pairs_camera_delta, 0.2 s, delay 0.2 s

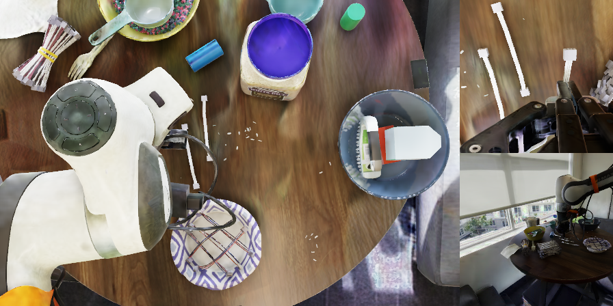R -122 -19 781, 4 4 100, -100 -6 4, 4. Camera 852, -3 -5 -100

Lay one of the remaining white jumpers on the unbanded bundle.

position x=-1 y=+1 z=-5 rotation rx=-0.6 ry=+0.0 rz=-0.4 grip=-4
